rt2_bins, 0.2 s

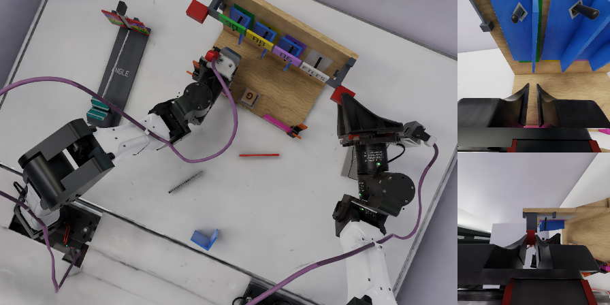R 492 -205 212, 88 47 0, 0 1 -100, 17. L 527 54 66, 97 -13 -18, -14 -99 -3, 19. Camera 288 -41 865, 3 1 -100, 39 -92 0

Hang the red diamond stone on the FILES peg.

0 128 128 128 128 128 128 206 113 119 128 137 141 113 200
